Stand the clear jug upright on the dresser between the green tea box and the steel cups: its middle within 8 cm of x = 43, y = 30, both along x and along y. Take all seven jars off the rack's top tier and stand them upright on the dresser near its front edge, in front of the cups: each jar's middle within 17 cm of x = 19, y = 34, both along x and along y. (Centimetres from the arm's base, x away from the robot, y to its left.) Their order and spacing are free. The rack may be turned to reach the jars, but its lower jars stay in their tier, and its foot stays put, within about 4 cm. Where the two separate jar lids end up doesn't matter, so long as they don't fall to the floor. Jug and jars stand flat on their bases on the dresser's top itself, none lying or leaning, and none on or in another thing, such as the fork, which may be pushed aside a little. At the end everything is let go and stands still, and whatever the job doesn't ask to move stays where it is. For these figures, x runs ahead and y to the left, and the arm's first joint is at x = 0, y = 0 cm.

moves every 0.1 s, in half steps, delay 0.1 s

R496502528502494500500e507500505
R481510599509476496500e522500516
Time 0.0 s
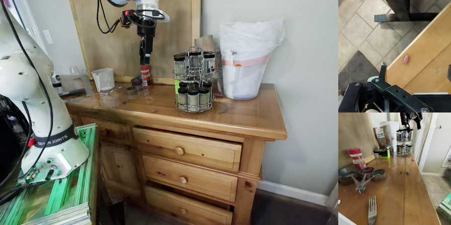C527 R471539434483595474466519592087e395439381

R445522701519450494500e541502536
R381530801529424493500e559508561
R393524745522440497500e552508556
R334526773528432504500e556514574
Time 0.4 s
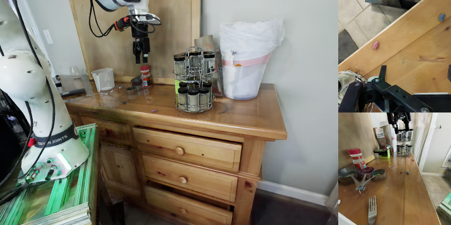C527 R462542461494598480445513583087e398440384

R389516681520458506500e542512558
R322518719527446510500e541518575
R369510655519462510500e532516558
R303512680525450513500e525520572
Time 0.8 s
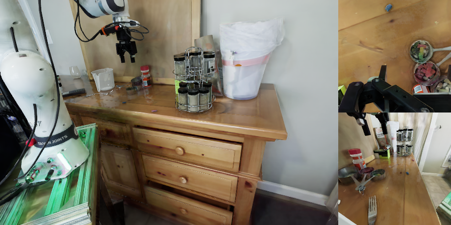C527 R439546493499600491423505564087e402441392

R276508671526450517500e517524576
R326506627520462514500e512520561
R364502588513472511500e509518549
R438498551506486509500e509512531
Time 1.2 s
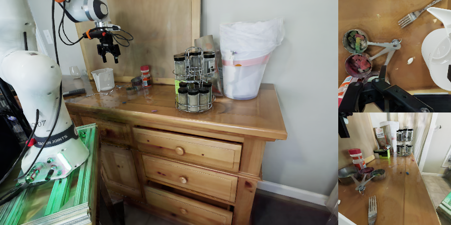C527 R406548516494600503410494543087e404444400

R478496532504494507500
R497496521501498506500
R500496516
R499494513
